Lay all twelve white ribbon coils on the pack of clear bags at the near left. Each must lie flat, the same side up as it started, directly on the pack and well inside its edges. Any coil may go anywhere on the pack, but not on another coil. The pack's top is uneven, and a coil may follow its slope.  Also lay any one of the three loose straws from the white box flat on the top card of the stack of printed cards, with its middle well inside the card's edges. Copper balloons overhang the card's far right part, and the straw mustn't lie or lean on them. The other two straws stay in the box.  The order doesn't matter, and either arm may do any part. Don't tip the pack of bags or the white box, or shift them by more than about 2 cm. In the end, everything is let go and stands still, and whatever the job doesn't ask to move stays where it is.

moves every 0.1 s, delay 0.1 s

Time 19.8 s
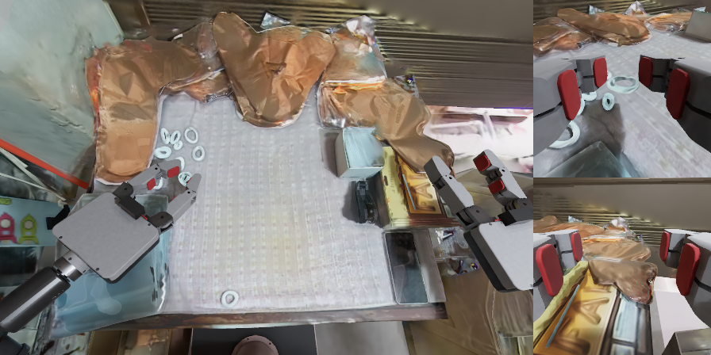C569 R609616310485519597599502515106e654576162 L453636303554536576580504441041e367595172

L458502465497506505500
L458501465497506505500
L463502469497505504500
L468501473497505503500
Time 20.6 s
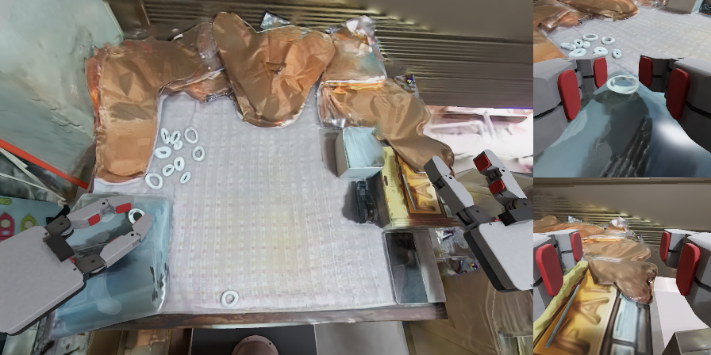C569 R609616310485519597599502515106e654576162 L431639283559545567573506432041e344574162

L500505500
hold
hold
hold
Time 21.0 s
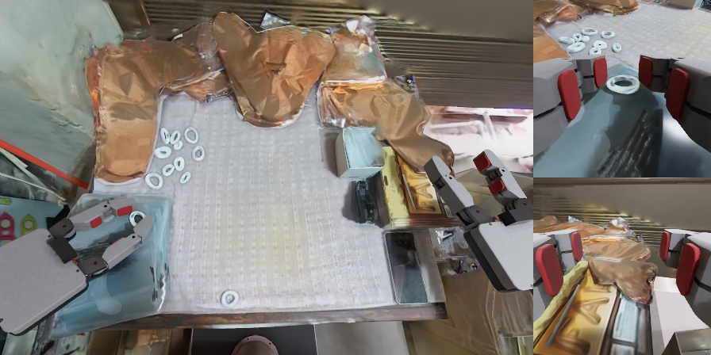C569 R609616310485519597599502515106e654576162 L431641283559545567573505432041e344575162

hold
L500499500500501501517
L500499500500501501517
L500496501500500500505
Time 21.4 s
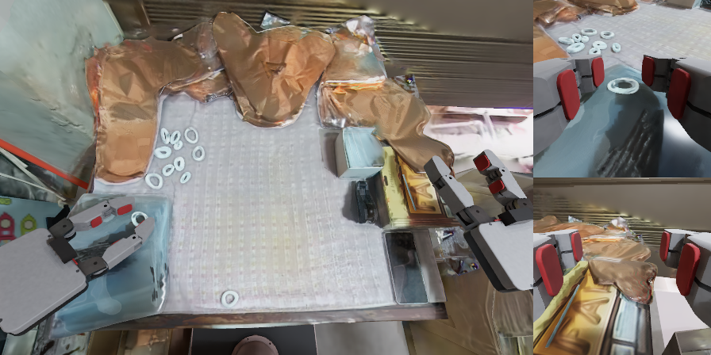C569 R609616310485519597599502515106e654576162 L431641283559545566572506431058e344574162

L500493500
L501488503
L502485506
L506492520502501498540
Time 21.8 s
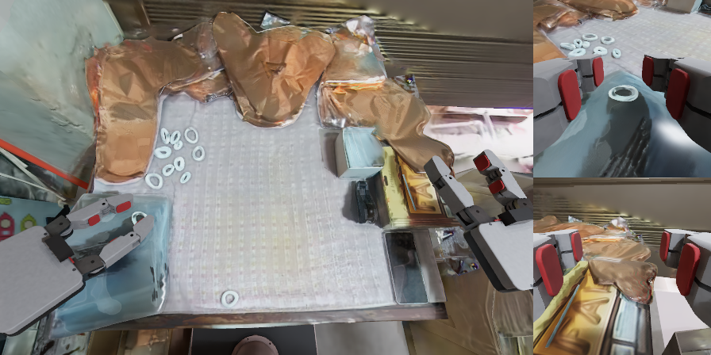C569 R609616310485519597599502515106e654576162 L431636284560545567573505431056e344574165

L510500531503501497540
L514503545503500496525
L517503553504500495512
L516502550504501495505
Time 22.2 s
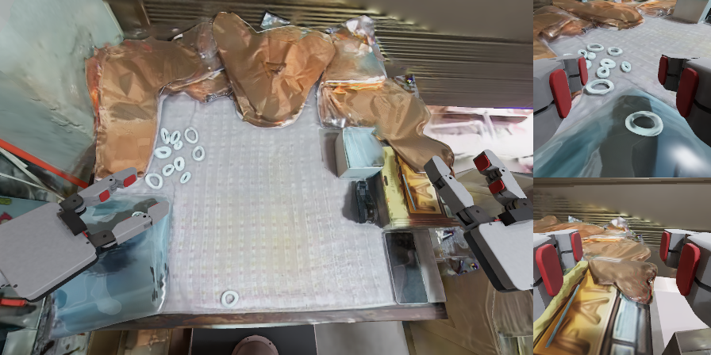C569 R609616310485519597599502515106e654576162 L435638301562538568573504432106e348579177

L514501543503501496500
L508501530502500498500
L505500518502500498500
L501501508
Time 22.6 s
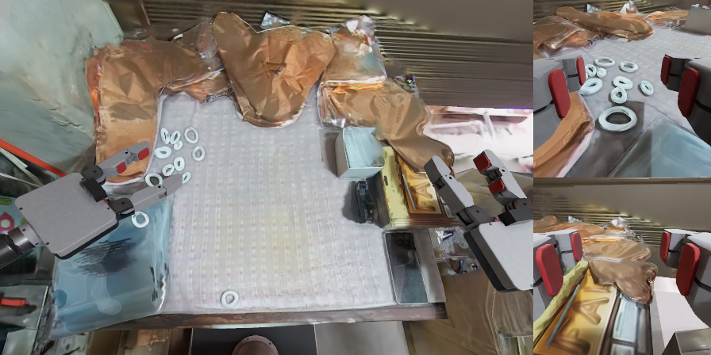C569 R609616310485519597599502515106e654576162 L439639314564533569572503431106e355583188

L500499503
hold
hold
L498500500
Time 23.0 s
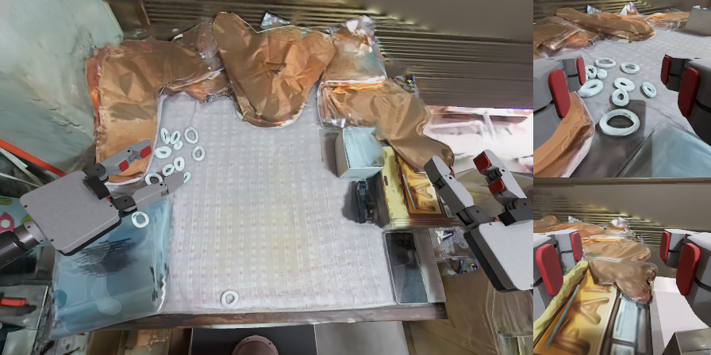C569 R609616310485519597599502515106e654576162 L440639315564532569572503431106e357584190

L498500500
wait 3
L499507501500500500460
L499513501500500500460
L499516501500500500482
L499517501500501500481
L499513501
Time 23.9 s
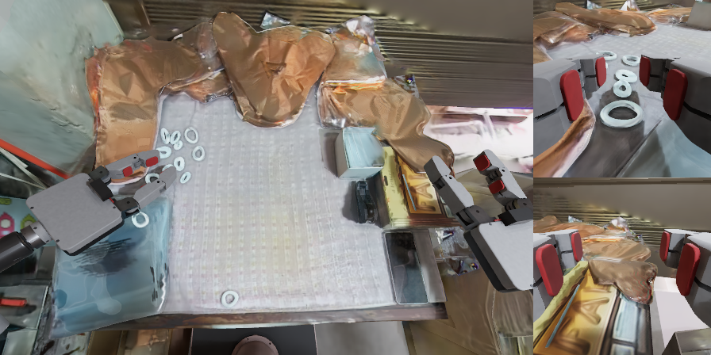C569 R609616310485519597599502515106e654576162 L439646315565533569572503431042e359585191

L499508501
L500506500
L500507500
L500504501
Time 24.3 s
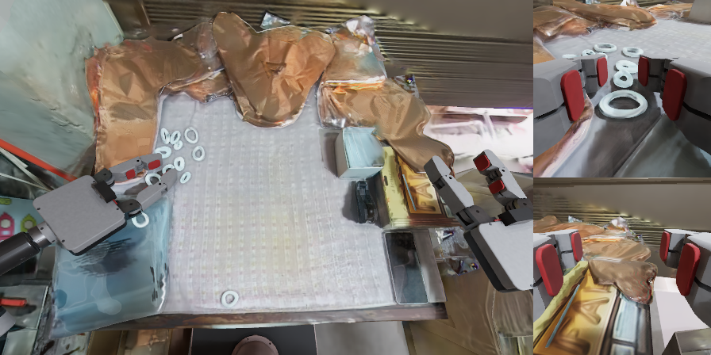C569 R609616310485519597599502515106e654576162 L439648315565532569572503430047e361586192

hold
L500500500500500500479
L500500500500500500478
hold
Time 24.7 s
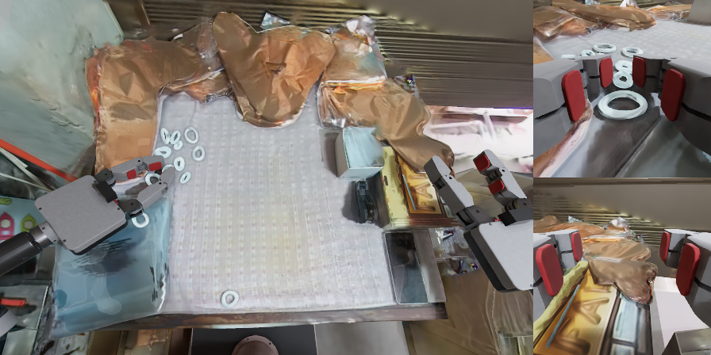C569 R609616310485519597599502515106e654576162 L439648315565532569572503430022e362586192

hold
hold
hold
hold
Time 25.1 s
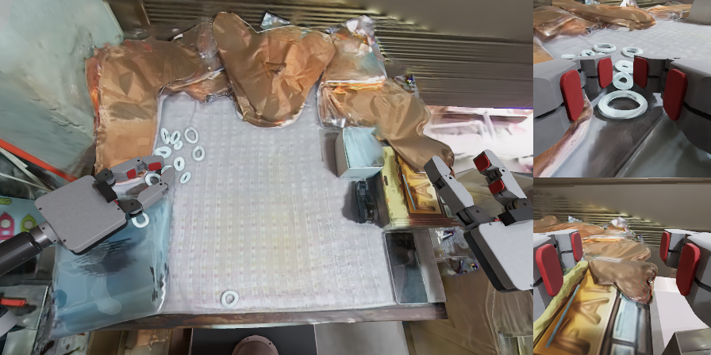C569 R609616310485519597599502515106e654576162 L439648315565532569572503430025e361586192

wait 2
L500496499
L500492500
L500484500
L500477499
L500477499
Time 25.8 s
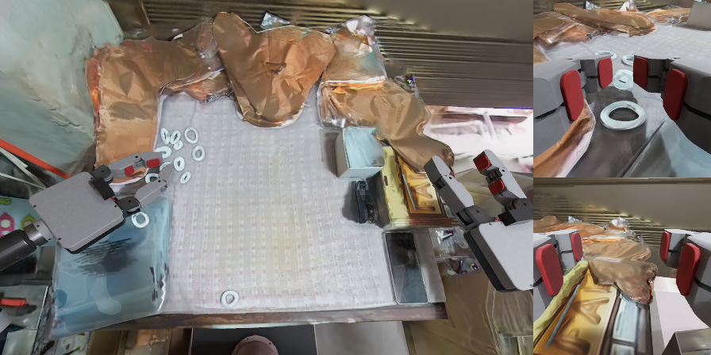C569 R609616310485519597599502515106e654576162 L440641316565532569572504430025e359584192

L499481500
L499490500
L500498500
hold
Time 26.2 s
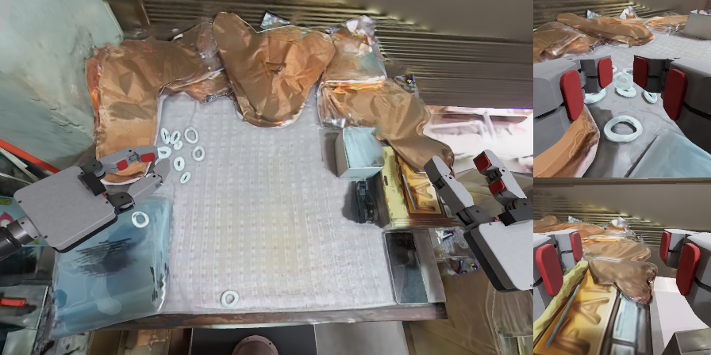C569 R609616310485519597599502515106e654576162 L439636316565532569572504430025e355582191

hold
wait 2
L496500494
L492499489499500501500
L483499477497501502500
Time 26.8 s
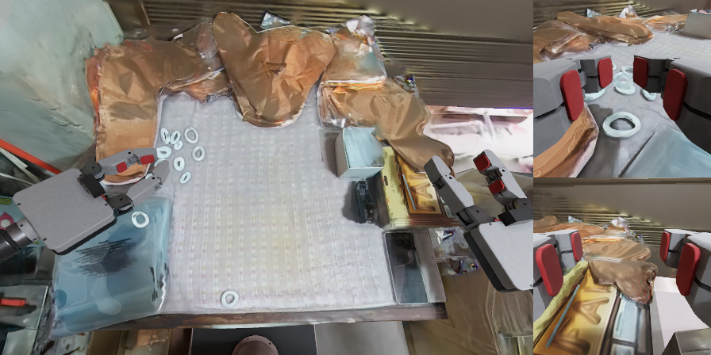C569 R609616310485519597599502515106e654576162 L438636313565532569572504430025e353580188

L476499466496503502500
L470500458496503503500
L467499454495503503500
L469500456495503503500
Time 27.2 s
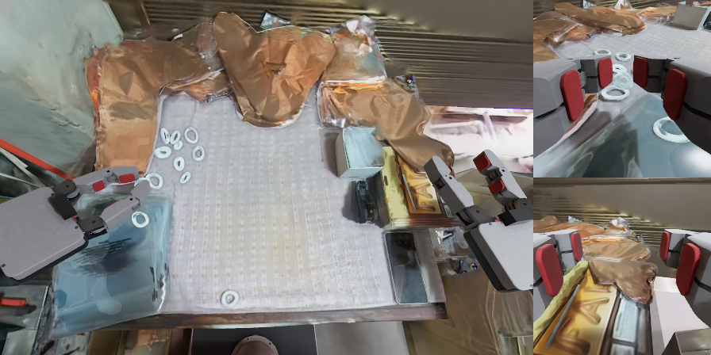C569 R609616310485519597599502515106e654576162 L427635296567539564569501427024e343571179

L472501460496502503500
L481504473497501502500
L489508483
L494509493
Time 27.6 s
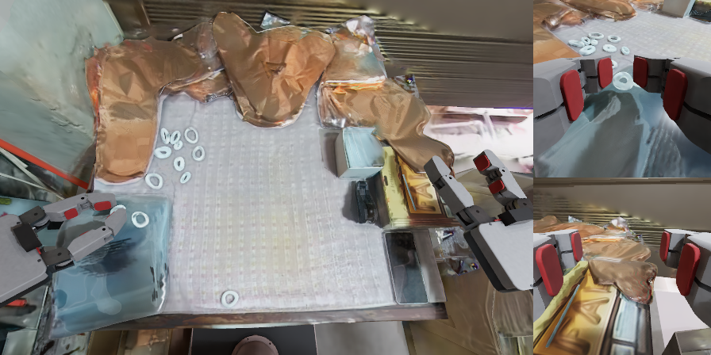C569 R609616310485519597599502515106e654576162 L419636284567543561567500426024e338562172

L498512498e501502504
L500507500e500501505
hold
hold
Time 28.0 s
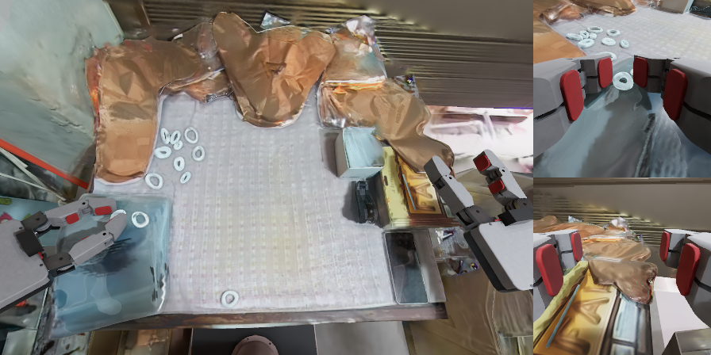C569 R609616310485519597599502515106e654576162 L419640283567543560567499426024e338562171

hold
hold
L500499500500501500517
L500498500500501500517
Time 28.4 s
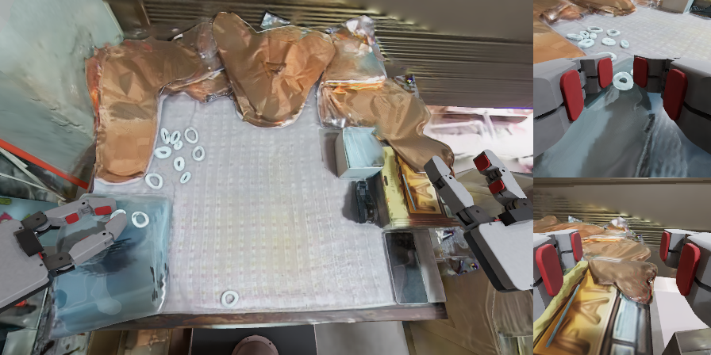C569 R609616310485519597599502515106e654576162 L419639283567543560567499426035e338562171

L500496500500500500505
L500494500
L502489501500499500500
L505484503
